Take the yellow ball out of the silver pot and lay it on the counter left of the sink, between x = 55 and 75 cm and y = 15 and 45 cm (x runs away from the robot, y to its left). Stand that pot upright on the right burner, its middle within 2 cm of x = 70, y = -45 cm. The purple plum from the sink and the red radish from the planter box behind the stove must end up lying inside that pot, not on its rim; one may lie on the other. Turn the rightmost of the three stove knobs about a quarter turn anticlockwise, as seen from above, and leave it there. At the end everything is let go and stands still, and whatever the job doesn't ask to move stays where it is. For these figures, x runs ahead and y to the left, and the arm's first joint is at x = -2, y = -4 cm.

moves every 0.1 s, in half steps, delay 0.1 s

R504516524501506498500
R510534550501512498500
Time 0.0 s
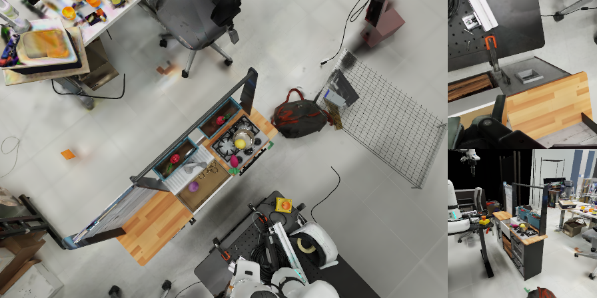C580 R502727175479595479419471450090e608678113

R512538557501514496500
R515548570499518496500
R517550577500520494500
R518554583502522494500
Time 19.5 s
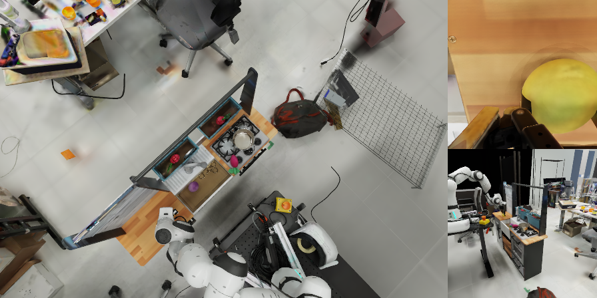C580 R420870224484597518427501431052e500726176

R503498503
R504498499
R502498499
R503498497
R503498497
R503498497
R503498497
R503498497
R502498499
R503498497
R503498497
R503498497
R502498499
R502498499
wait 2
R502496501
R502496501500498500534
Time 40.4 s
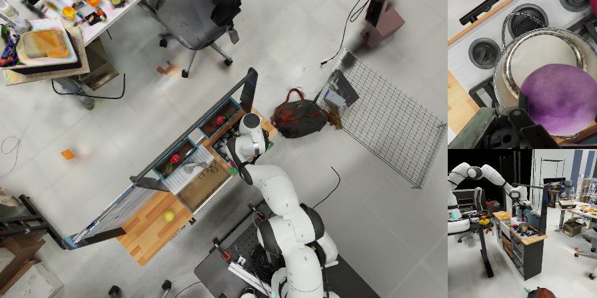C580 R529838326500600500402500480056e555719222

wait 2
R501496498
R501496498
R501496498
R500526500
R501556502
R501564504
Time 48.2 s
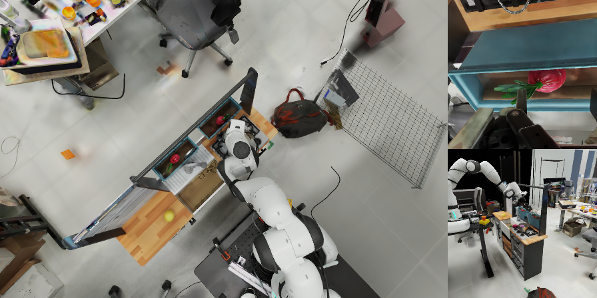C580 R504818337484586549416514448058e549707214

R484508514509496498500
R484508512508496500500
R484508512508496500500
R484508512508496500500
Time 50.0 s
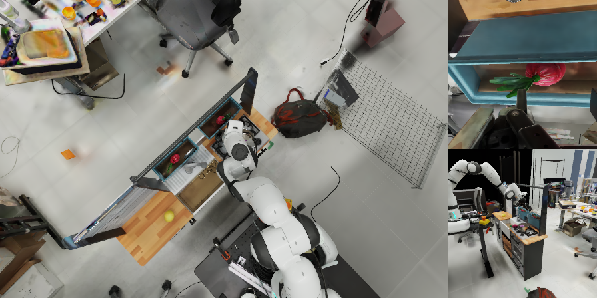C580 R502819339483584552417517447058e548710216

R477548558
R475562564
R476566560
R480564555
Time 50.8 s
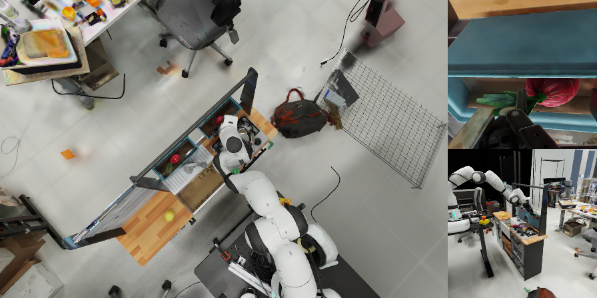C580 R498834349485584552417518447058e545729221

R494520523
R497518520
R498520516
R498520516
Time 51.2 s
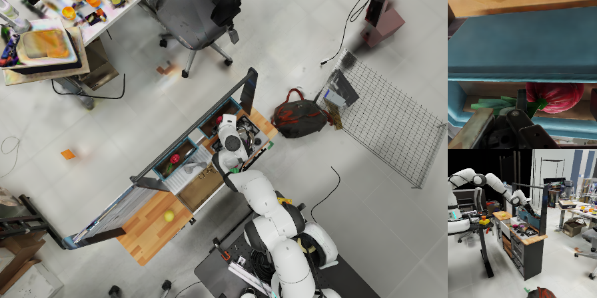C580 R497837352485584553417519447058e545735222

R500520515
R501514513
R501508511
R502504509
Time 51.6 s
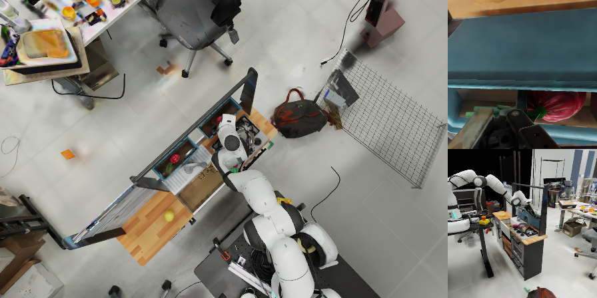C580 R496839353485583553417519447058e545739222

R504500507
R505500505
R505500505
R505500503
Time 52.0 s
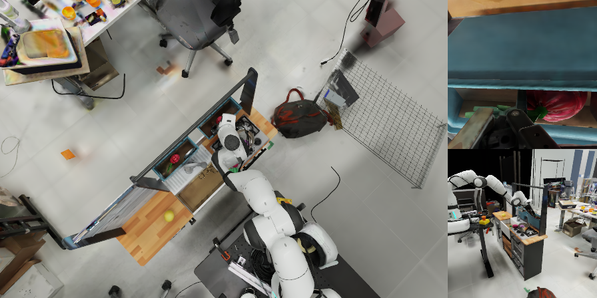C580 R496839353485583553417518447058e545740223

R503502503
hold
hold
hold
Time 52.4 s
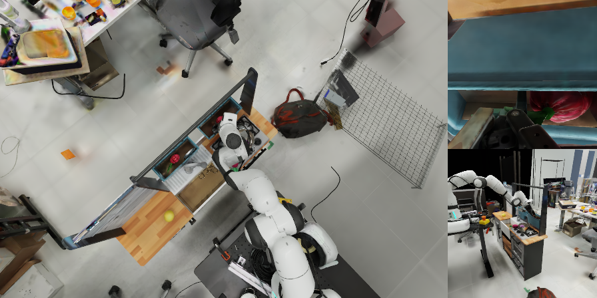C580 R497839354484584552417517447058e546740223

hold
hold
hold
hold
R500498500500500500460
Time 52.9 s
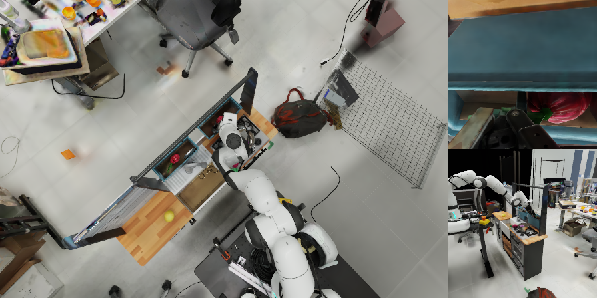C580 R496839354483584552417517447058e546740223

R500498500500500500460
R500498500500500500460
R501500498500500500460
R501500498500500500460
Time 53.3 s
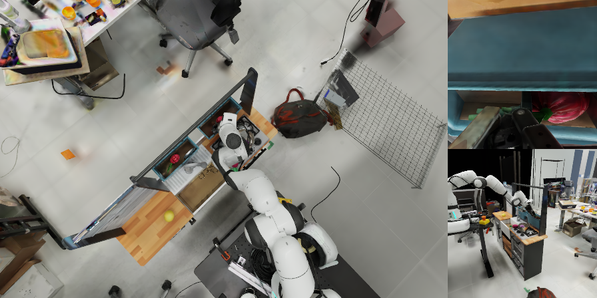C580 R496839354483584552417517447051e546740223

R501500498500500500460
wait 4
R501464498
R501430498
R508392494499492496490
R519370482496482491490
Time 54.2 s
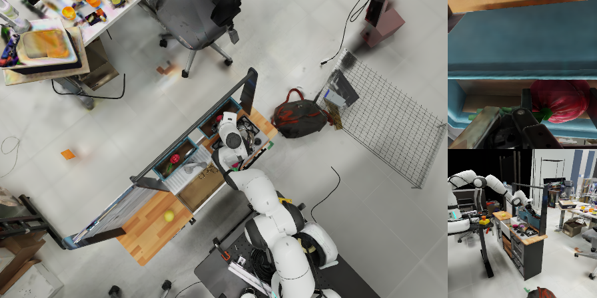C580 R496834356483583554417517446051e547737223

R534394463493470486490
R550424451490460481490
R559464441489454479490
R559490439491450477490
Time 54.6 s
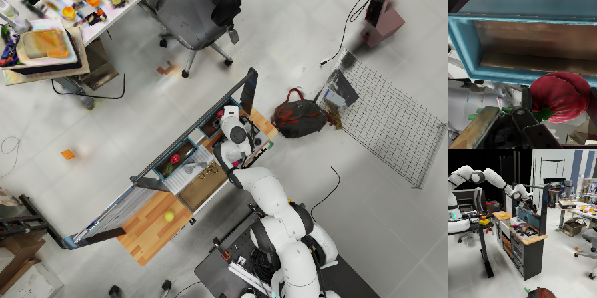C580 R499820355480584550426521436051e551726222

R555502438492448475490
R552504441494448476490
R548502442494448476490
R548498444494448476490
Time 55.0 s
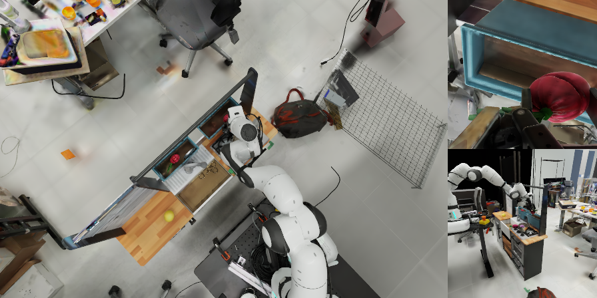C580 R507821350478588542447526419051e560720223

R549496447494448476490
R548496448496448476490
R548498450496448476490
R547500452496448476490
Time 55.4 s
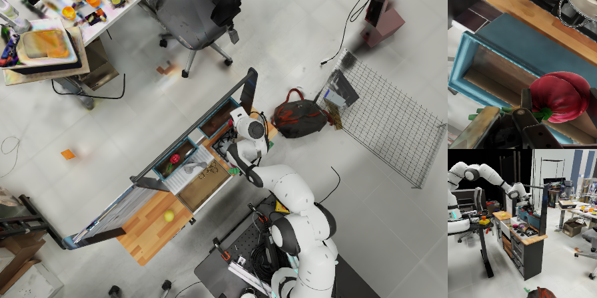C580 R514823344477591534476528407051e567717223

R545504456496448476490
R544504460496448476490
R541506463496448476490
R538508464496448476490
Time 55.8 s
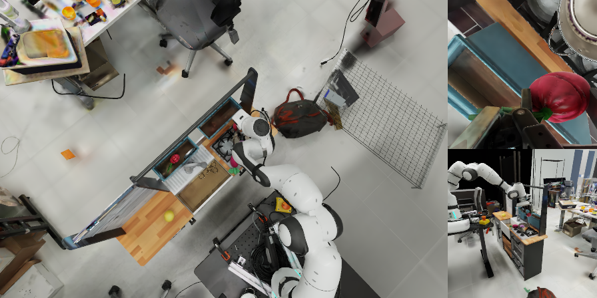C580 R520825340479594525504527404051e572716223

R537510468498448477490
R536514474498448477490
R533516477498448477490
R530520481498450477490
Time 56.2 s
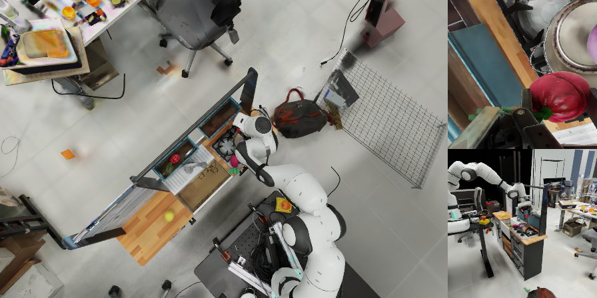C580 R524827336482597519528524407051e574716223

R528524487498450477490
R525526492500450477490
R523528500499452479490
R519526505501458482490
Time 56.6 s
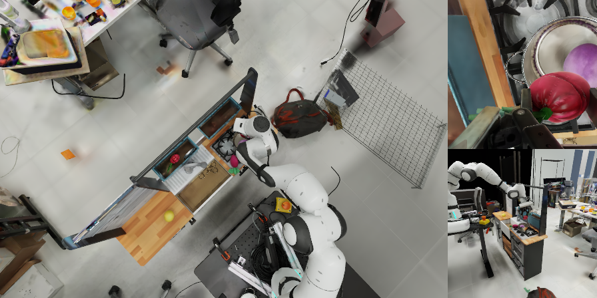C580 R528831333489598513553517417051e575717223

R516522508500464485490
R510514511501476490490
R508512510501478490490
R508512510501478488490
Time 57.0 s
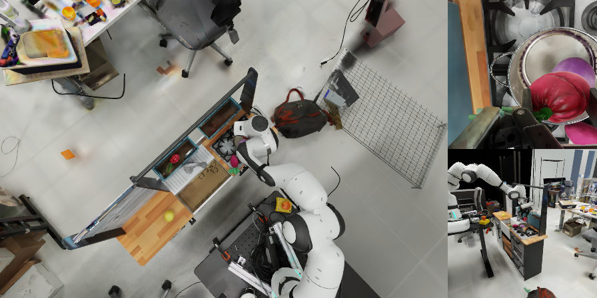C580 R531834332492599511568513428051e575719224

R510514511501476488490
R508516510501476488490
R505512512503484490490
R501508513502490492490
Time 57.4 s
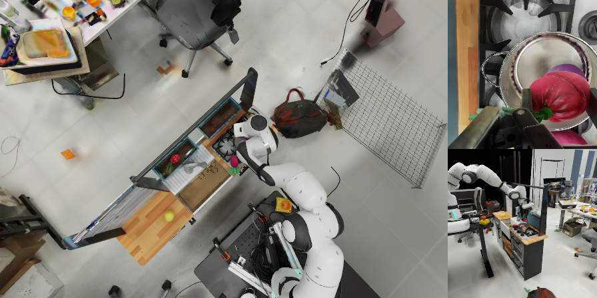C580 R532836331495599509577509437051e575721225

R499504512504496493490
R499500512503498495490
R499500512503498495490
R501498513503498495490
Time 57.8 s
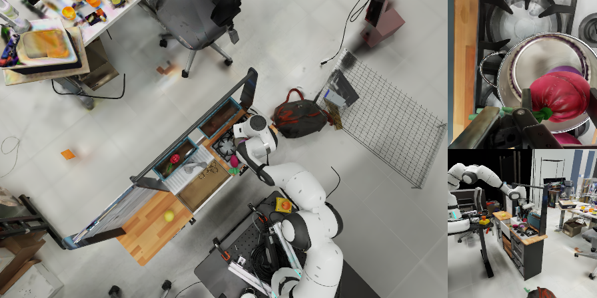C580 R532837331496600509578509438051e574722225

R499500510
R500500506
R501502504
hold
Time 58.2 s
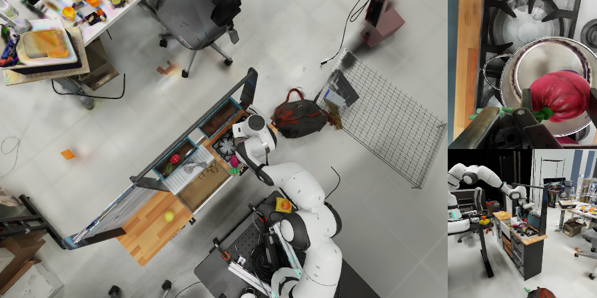C580 R532837333497599510579508439051e574722225

hold
hold
hold
hold
hold
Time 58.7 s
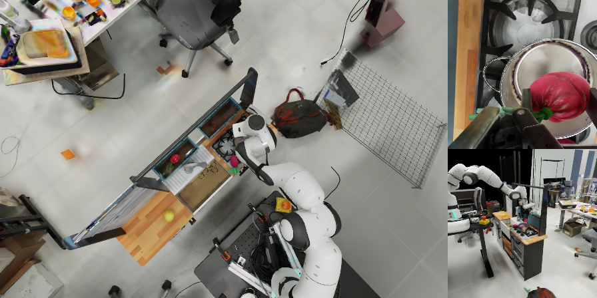C580 R532837333498599510579508439051e574723225

hold
R497528503
R494558507
R491566510
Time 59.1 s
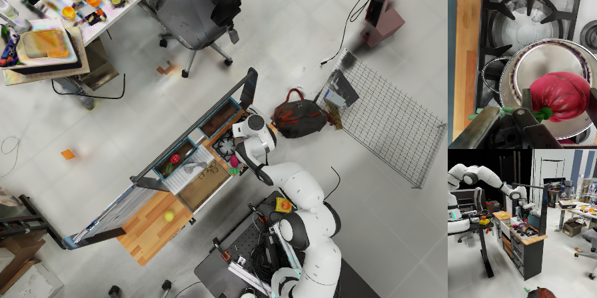C580 R532838333498599510579508439051e573724225

R491580510
R493578513
R494570515
R496560515
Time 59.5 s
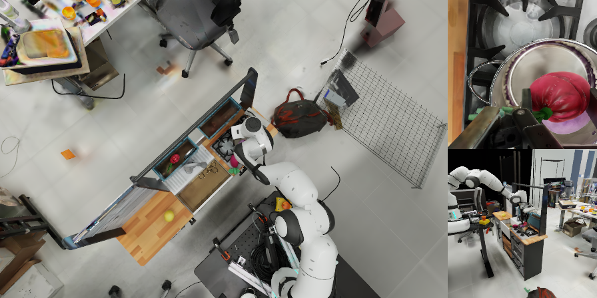C580 R532849332499600508579506438051e571731227

R495548517
R496534515
R498528516
R500524515
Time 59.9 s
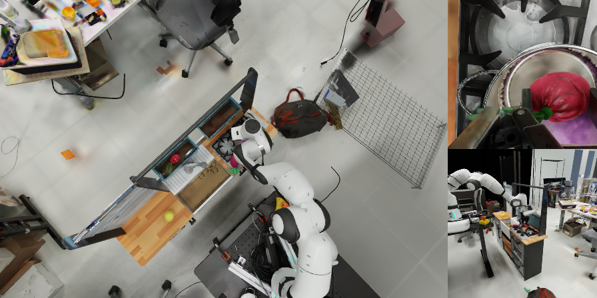C580 R532856333500600508578506438051e570737228

R503522513
R503524511
R504524509
R504522509
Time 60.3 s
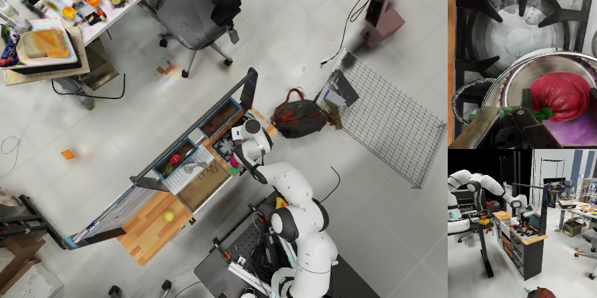C580 R533858333500600509578506437051e570739228

R501516511
R497512510503496503490
R497506510503496503514
R496504509503496503508
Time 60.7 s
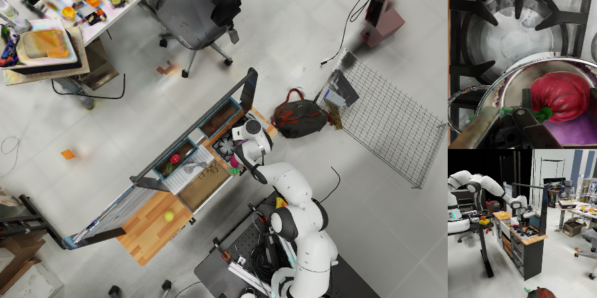C580 R533860333500600509577506437051e570741228

R498504508503496503508
R498504508503496503500
R498506506
R499504504
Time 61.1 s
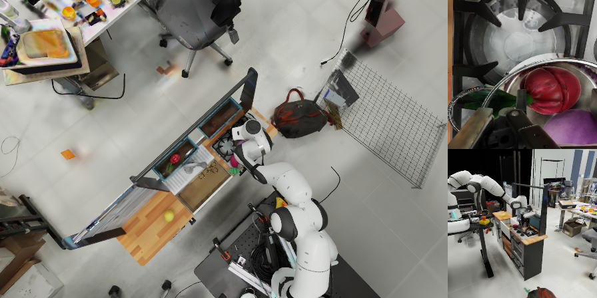C580 R533860334499600510578507438059e569741228

R499504502
hold
hold
hold
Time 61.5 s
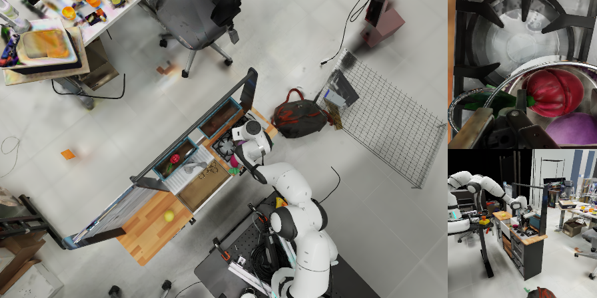C580 R533861334499599511579507439059e569742228

hold
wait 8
R495462495
R492426492
R487394488499510502500
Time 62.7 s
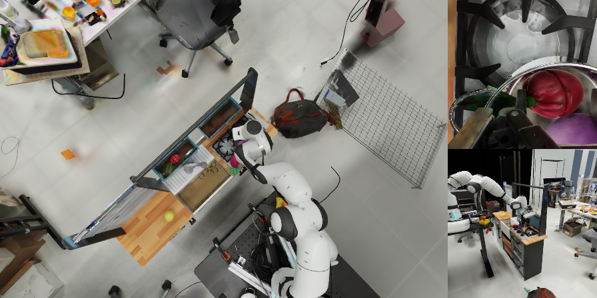C580 R532859335498599511578509438059e570739228

R485374480499520504500
R487400470498536506500
R492434461498546506500
R492470459498554506500
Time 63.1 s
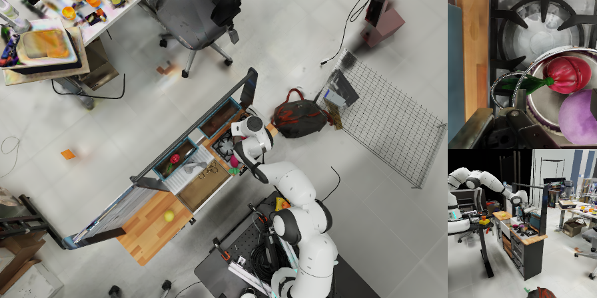C580 R529846337495599514572513432059e570732227

R495492462500556506500
R498498467500558506500
R497496472503560505500
R494490474503560505500
